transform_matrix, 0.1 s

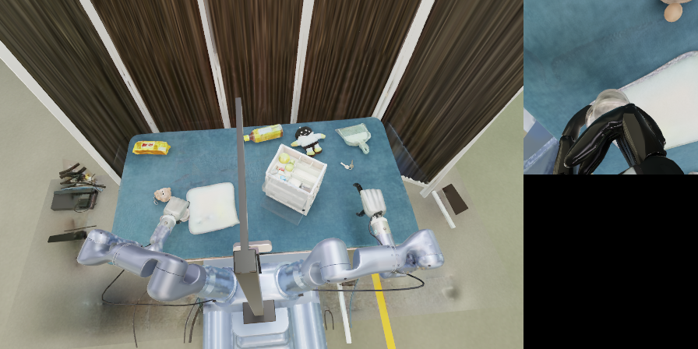R 314 -424 198, 40 40 -83, 89 3 45, 105, tips -16 73 137, -22 164 138, -26 84 88, -42 83 81, -55 84 64. L 349 321 66, -7 -18 -98, 92 -39 1, 51, tips 24 91 120, 46 135 138, 36 81 79, 48 81 65, 66 80 60. Camera -177 -32 1308, 50 -1 -87, -6 -100 -2
right matrix: -0.204 0.895 0.398 0.314 0.917 0.032 0.397 -0.424 0.343 0.446 -0.827 0.198; gripper: 0.105; thumb: -0.016 0.073 0.137; index: -0.022 0.164 0.138; middle: -0.026 0.084 0.088; ring: -0.042 0.083 0.081; little: -0.055 0.084 0.064
left matrix: 0.387 0.919 -0.067 0.349 0.901 -0.393 -0.183 0.321 -0.194 0.011 -0.981 0.066; gripper: 0.051; thumb: 0.024 0.091 0.120; index: 0.046 0.135 0.138; middle: 0.036 0.081 0.079; ring: 0.048 0.081 0.065; little: 0.066 0.080 0.060

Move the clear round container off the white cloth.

left matrix: 0.363 0.930 -0.063 0.339 0.916 -0.368 -0.159 0.379 -0.170 0.000 -0.985 0.059; gripper: 0.031; thumb: 0.024 0.090 0.120
